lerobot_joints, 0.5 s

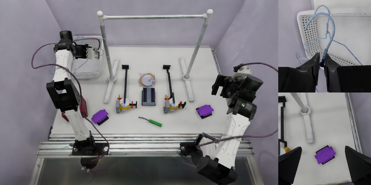R joints -30 48 62 -45 -19 -11, 244 -383 275, 86 -11 -50, -13 -99 0, 86. L joints 11 116 113 -50 29 103, 538 357 215, 61 -38 -69, -73 6 -68, 12. Camera -177 35 956, 50 0 -87, 0 -100 0
{"right_j1.pos": -29.8, "right_j2.pos": 47.8, "right_j3.pos": 61.9, "right_j4.pos": -45.1, "right_j5.pos": -19.3, "right_j6.pos": -11.1, "right_grip.pos": 100, "left_j1.pos": 10.9, "left_j2.pos": 116.0, "left_j3.pos": 113.2, "left_j4.pos": -49.6, "left_j5.pos": 29.1, "left_j6.pos": 103.5, "left_grip.pos": 14}

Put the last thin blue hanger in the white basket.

{"right_j1.pos": -29.8, "right_j2.pos": 47.8, "right_j3.pos": 61.9, "right_j4.pos": -45.1, "right_j5.pos": -19.3, "right_j6.pos": -11.1, "right_grip.pos": 100, "left_j1.pos": 10.5, "left_j2.pos": 124.4, "left_j3.pos": 113.4, "left_j4.pos": -39.2, "left_j5.pos": 36.1, "left_j6.pos": 107.4, "left_grip.pos": 0}
